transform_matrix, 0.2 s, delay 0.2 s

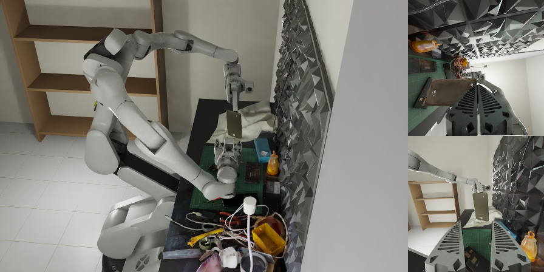R 468 -54 189, -4 99 -16, 100 3 -3, 85. L 489 82 272, 9 -99 -10, -7 -10 99, 0. Camera 525 -1549 1244, -9 82 -56, 99 11 0
right matrix: 0.028 0.999 -0.040 0.468 0.159 0.035 0.987 -0.054 0.987 -0.034 -0.157 0.189; gripper: 0.085
left matrix: 0.993 -0.074 0.087 0.489 0.079 -0.102 -0.992 0.082 0.082 0.992 -0.095 0.272; gripper: 0.000

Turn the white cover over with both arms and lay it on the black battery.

right matrix: 0.140 0.982 0.124 0.468 -0.045 -0.119 0.992 -0.046 0.989 -0.144 0.027 0.214
left matrix: 0.964 0.153 0.218 0.497 0.220 0.008 -0.976 0.059 -0.151 0.988 -0.026 0.282
